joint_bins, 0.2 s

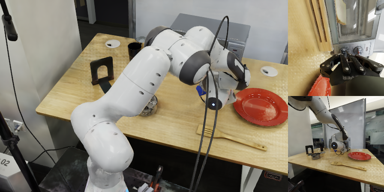R joints -32 45 10 -99 147 137 -69, 775 -256 115, 98 -1 -20, 20 -13 97, 12. Camera -472 -346 1034, 67 29 -68, 40 -92 0

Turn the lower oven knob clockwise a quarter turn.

127 128 129 128 126 129 149 0
